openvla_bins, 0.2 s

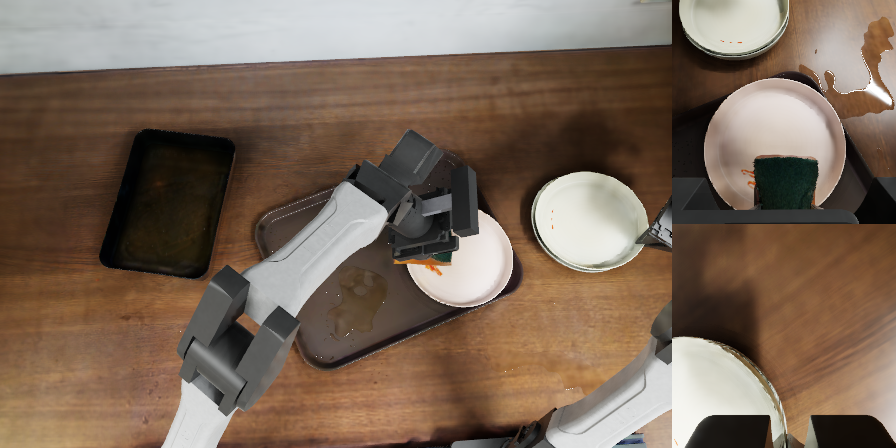R 520 30 941, -1 4 100, 84 54 -1, 2. L 135 32 885, 62 33 71, -5 92 -38, 38. Camera 926, 1 -36 -93

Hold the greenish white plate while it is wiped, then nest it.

129 128 128 121 137 125 83 128 128 128 128 128 128 0
